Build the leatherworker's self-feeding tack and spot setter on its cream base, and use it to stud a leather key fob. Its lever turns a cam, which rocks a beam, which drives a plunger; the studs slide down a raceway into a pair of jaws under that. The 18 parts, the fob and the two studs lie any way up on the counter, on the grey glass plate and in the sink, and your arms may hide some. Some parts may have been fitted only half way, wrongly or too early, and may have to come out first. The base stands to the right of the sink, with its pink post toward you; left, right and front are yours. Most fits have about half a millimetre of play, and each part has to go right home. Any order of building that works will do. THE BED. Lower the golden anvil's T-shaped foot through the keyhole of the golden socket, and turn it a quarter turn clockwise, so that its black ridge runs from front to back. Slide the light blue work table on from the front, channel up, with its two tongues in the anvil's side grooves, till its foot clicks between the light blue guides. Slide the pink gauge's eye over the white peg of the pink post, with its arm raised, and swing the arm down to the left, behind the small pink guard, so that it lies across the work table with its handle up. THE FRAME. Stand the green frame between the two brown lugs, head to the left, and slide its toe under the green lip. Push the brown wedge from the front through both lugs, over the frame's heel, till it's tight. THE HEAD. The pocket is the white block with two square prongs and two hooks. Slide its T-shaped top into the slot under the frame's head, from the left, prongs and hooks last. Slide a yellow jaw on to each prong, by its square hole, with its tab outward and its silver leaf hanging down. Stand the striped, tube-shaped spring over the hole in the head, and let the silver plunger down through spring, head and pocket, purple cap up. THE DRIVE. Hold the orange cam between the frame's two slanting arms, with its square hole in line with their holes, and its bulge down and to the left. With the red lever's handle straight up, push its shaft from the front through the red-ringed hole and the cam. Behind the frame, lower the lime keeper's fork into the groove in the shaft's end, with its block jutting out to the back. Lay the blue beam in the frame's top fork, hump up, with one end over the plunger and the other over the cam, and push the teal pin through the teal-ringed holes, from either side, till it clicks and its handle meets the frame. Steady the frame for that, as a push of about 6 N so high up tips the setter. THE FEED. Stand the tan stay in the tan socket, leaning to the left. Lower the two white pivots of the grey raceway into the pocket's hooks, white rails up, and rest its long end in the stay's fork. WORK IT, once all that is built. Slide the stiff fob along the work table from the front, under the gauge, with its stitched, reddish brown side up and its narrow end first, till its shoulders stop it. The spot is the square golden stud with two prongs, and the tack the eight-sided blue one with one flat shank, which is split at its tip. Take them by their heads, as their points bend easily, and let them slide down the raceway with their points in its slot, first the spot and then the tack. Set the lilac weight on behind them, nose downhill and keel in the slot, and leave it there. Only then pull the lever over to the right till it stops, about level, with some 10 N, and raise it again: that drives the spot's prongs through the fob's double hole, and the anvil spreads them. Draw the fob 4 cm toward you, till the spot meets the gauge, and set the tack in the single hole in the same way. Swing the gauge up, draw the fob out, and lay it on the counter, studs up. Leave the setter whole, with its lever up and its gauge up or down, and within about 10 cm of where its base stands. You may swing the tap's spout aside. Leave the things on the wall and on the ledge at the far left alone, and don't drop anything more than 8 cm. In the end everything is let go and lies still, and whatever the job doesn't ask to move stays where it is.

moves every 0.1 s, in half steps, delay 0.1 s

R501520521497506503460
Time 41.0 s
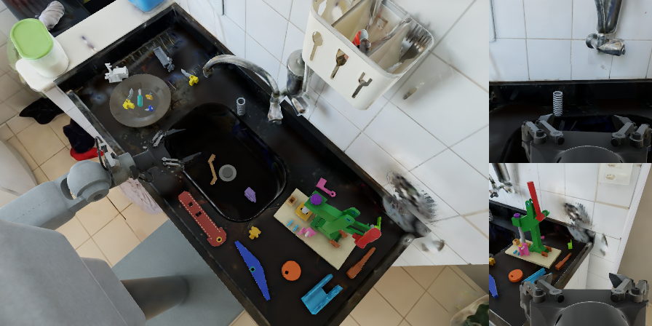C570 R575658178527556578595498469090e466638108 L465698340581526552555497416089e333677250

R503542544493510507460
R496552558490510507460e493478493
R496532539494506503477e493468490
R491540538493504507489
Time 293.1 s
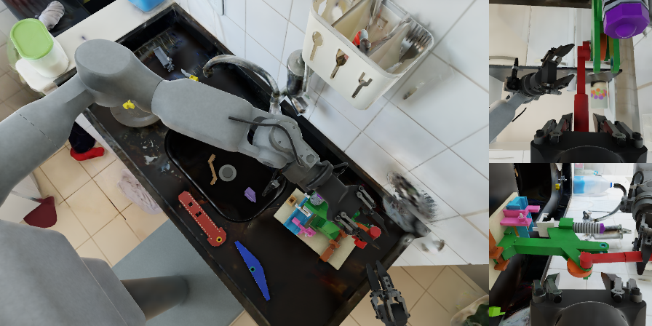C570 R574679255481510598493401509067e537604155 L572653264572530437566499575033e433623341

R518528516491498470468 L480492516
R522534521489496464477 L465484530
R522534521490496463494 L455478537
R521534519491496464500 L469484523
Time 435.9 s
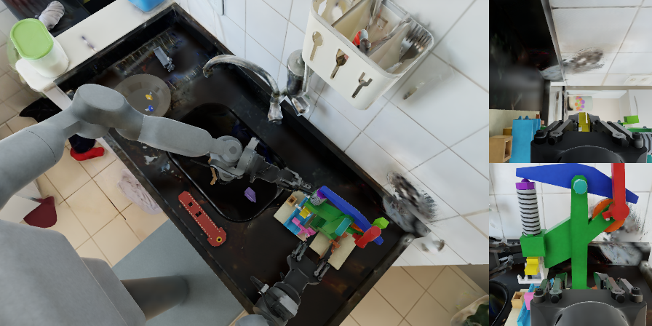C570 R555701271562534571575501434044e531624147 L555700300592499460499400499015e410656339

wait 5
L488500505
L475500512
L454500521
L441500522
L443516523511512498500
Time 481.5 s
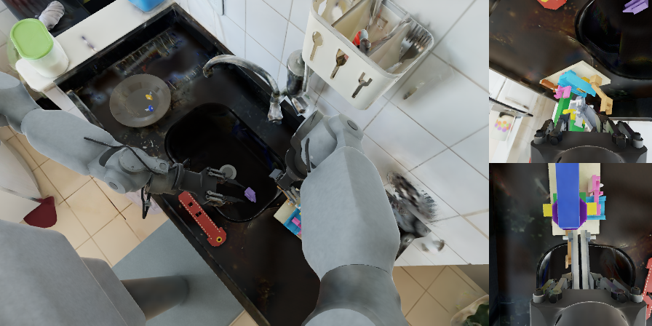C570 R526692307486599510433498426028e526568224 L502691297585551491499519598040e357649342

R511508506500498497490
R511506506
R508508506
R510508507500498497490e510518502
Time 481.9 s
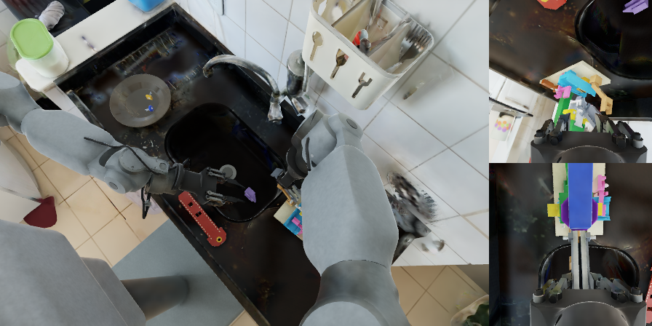C570 R527694308487599510434499425028e527570225 L502691297585551491499519598040e357649342

R507506505e508514500
R498502504
hold
hold
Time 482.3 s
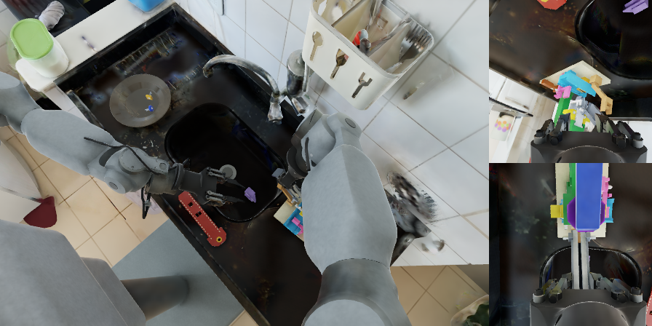C570 R528695308488599509435499424028e528572225 L502691297585551491499519598040e357649342

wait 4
R507502496
R512506492
R515508489500502500490
R510506493
R509504495
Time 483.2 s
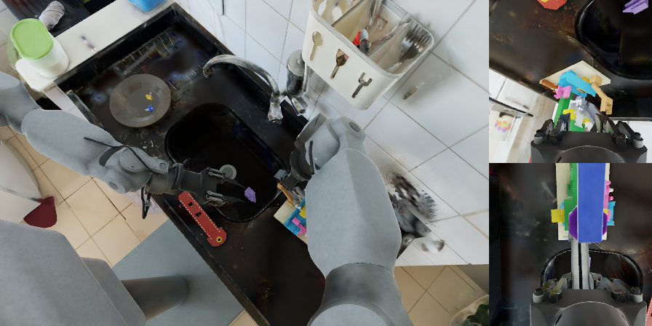C570 R530695307488599510434500425028e529572224 L502691297585551491499519598040e357649342

R509506495
R512506492e512512489
R512506492500502500490e510512488
R506504495
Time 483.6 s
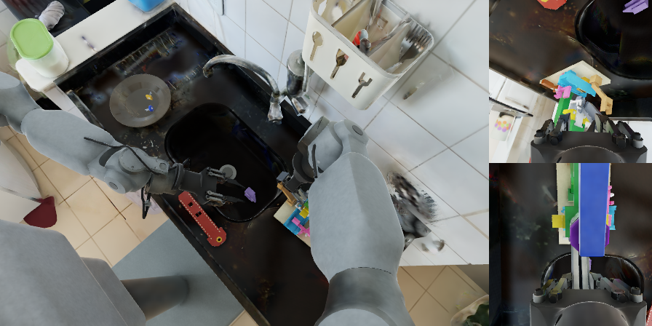C570 R532696306489599510434500425028e530573223 L502691297585551491499519598040e357649342

R503502497
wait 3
R501502499
R503502497497500500490
hold
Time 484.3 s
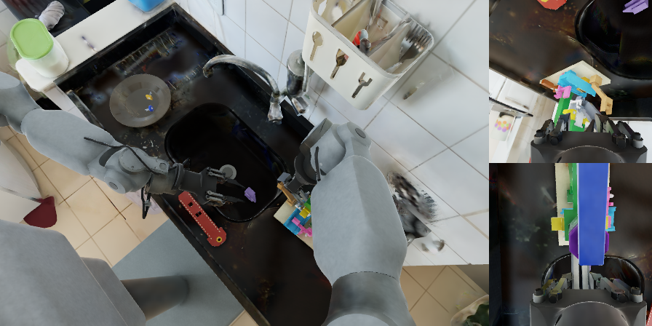C570 R532697305488599510433499425028e530574222 L502691297585551491499519598040e357649342

hold
hold
hold
R499488501
R499476501
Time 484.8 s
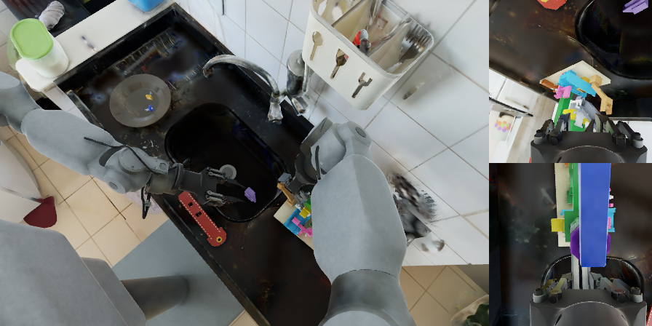C570 R532697305488599509434499425028e530574222 L502691297585551491499519598040e357649342

R501478504
R501488504
R501496501
hold
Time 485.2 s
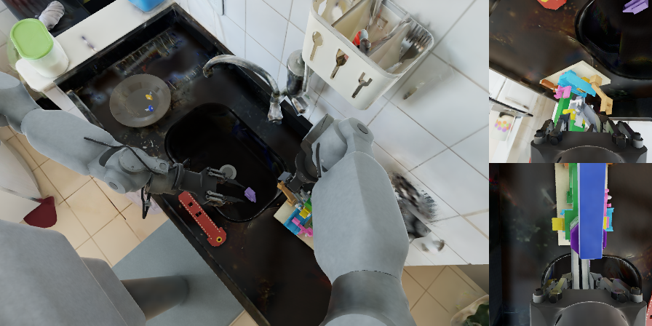C570 R532694305488599509434499425028e530573222 L502691297585551491499519598040e357649342

hold
R500504500
R500510500500500497490
R500514500
R499516499497498497490
R499514499
R499512499
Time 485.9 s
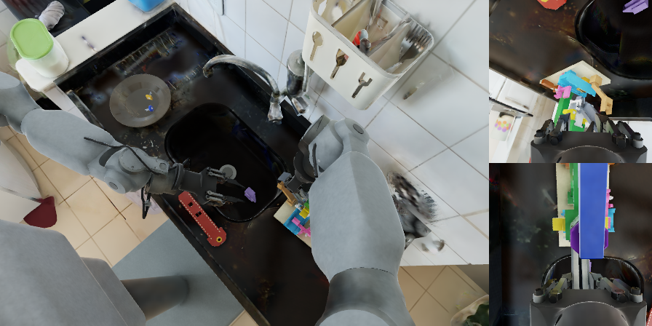C570 R532696306490599508434499425028e530573223 L502691297585551491499519598040e357649342

R501510499
R503510497
R503512497
R501512499e509514495
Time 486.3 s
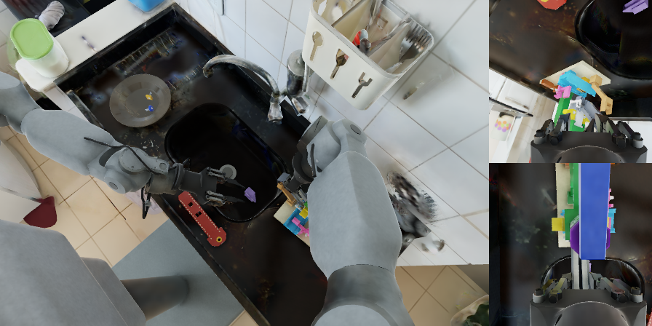C570 R532698305490599508434499425028e530574224 L502691297585551491499519598040e357649342

R501512499e509514495
R499506499
hold
hold
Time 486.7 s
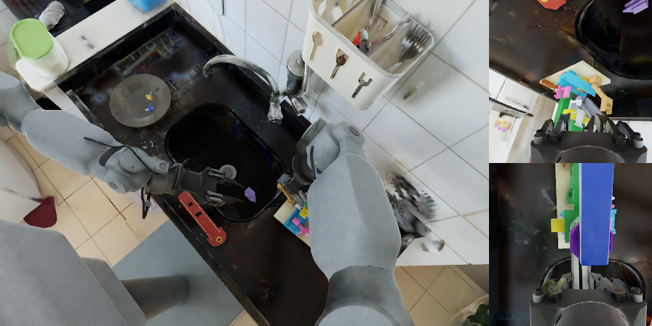C570 R532699305490599508434499425028e531576224 L502691297585551491499519598040e357649342

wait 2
R500504500
R500506500500502500490
R499508501496502496490
R496508501490502490490
R494510503488500487490
R496512504488498487490
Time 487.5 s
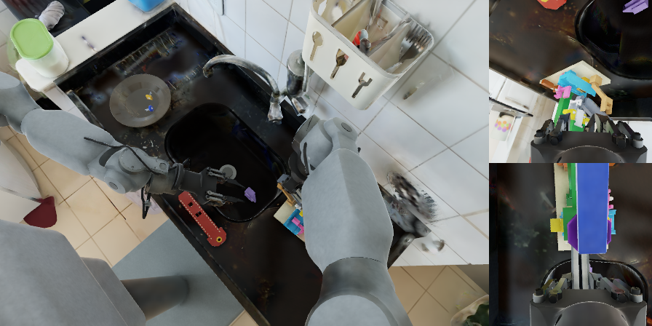C570 R532700306495600504433500426028e529576226 L502691297585551491499519598040e357649342

R497512503488498487490
R496512501488498487490
R496506501493498493490
R499504501
